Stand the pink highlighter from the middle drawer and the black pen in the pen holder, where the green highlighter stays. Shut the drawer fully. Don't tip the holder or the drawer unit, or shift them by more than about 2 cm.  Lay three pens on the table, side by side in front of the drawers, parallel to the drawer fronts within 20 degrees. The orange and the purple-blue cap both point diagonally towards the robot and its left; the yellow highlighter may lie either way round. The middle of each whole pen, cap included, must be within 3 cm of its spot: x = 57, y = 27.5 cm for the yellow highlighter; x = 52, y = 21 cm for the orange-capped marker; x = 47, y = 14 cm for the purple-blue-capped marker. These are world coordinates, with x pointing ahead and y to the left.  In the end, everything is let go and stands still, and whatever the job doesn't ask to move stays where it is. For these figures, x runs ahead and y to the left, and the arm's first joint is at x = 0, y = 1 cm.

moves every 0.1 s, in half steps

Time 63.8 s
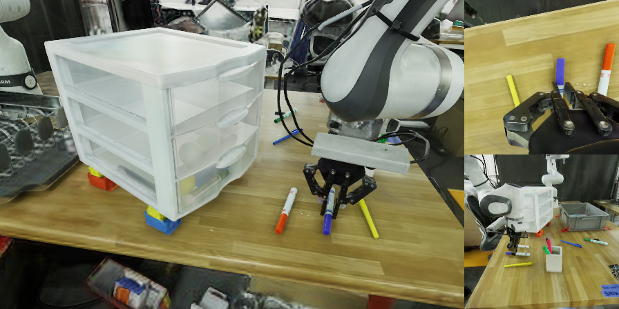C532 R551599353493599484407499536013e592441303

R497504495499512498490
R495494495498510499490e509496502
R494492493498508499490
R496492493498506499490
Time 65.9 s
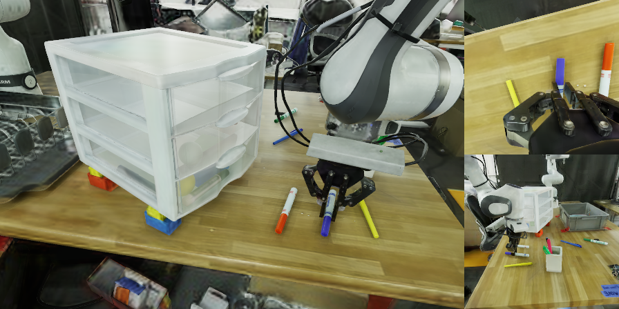C532 R551599352494598483408501540013e592442304

R498502499502500501514
R495506497502500501514
R496506499502500501514
R496506501502500501506
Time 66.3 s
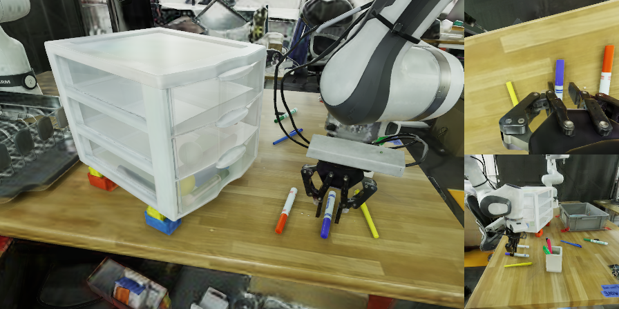C532 R550599352494598483408501540027e592441303

R500494506
R503482510
R519460518497496505511
R536442526491490506511
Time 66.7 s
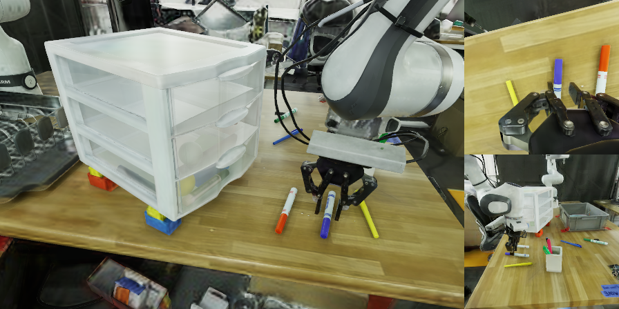C532 R550598352493598483408500540029e593441303

R571442535480478511509
R599448544470466518500
R612472549464460522500
R613492552463458524500
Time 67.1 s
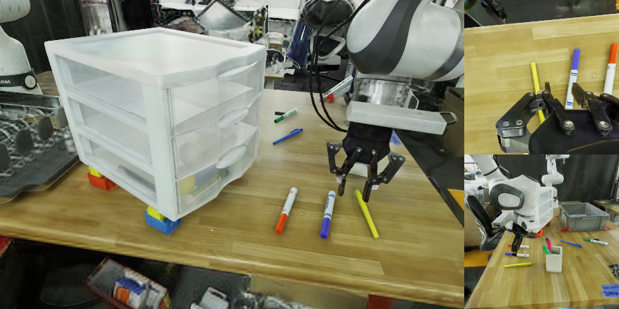C532 R565589357489594467403497526038e604437307

R582508544472464520500
R553518535479470516500
R517526524488480509500
R496528516493486504500
